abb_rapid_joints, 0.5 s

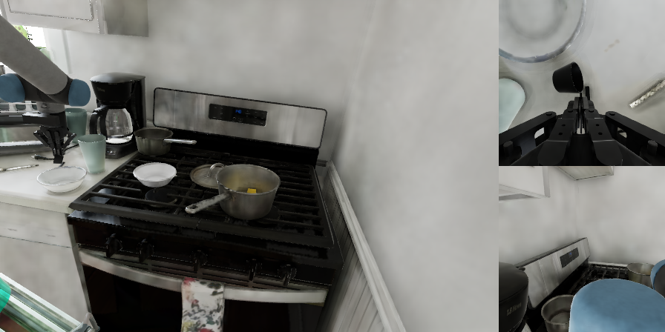R joints -177 -66 104 -129 -87 169, 574 180 69, 0 5 -100, -25 97 5, 3. Camera -242 -554 498, 91 5 -42, 11 -99 11
MoveAbsJ [-176.6,-65.5,104.2,-129.1,-87.1,168.9], vmax, fine, tool0;
g_MoveTo 3.0;

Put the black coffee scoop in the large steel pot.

MoveAbsJ [-184.9,-79.3,104.4,-114.8,-86.5,161.8], vmax, fine, tool0;
g_MoveTo 0.0;
